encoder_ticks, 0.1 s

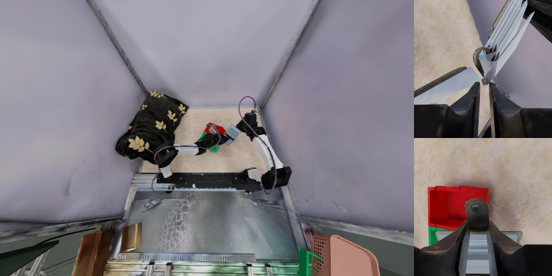R joints 11 68 65 -35 8 43, 343 -238 248, 78 2 -62, -36 -80 -48, 20. L joints -58 103 56 37 -5 -60, 267 -154 192, 59 -78 -18, -32 -43 85, 10. Camera -165 -26 972, 49 3 -87, 0 -100 -4
2170,2821,2784,1651,2134,2538,20,1384,3217,2683,2470,1987,1368,10

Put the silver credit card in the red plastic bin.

2173,2821,2785,1648,2135,2543,0,1387,3229,2705,2474,1998,1360,10
